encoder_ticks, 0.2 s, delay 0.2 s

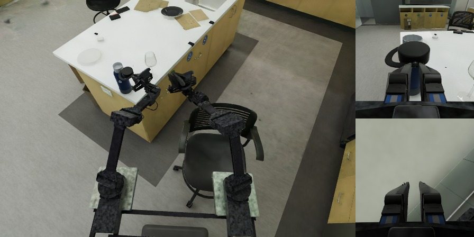R joints 26 35 -6 149 105 -37, 426 19 483, -3 52 85, 1 85 -52, 18. L joints -19 48 -23 -83 -70 63, 639 273 243, 65 75 -7, 76 -65 2, 11. Camera -177 -20 1112, 51 1 -86, 2 -100 0
2340,2445,1982,3749,3246,1624,18,1834,2593,1790,1100,1253,2762,11

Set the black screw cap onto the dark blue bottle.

2340,2445,1982,3749,3246,1624,18,1891,2687,1707,1289,1208,2706,0
